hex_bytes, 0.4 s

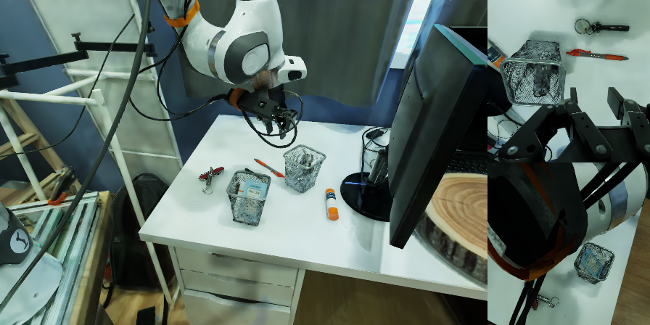R 94 332 636, 21 95 24, -74 0 67, 43. Camera 500, 0 57 82, 100 0 0

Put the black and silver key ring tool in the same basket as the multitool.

A2FBB88F0804D444FC852
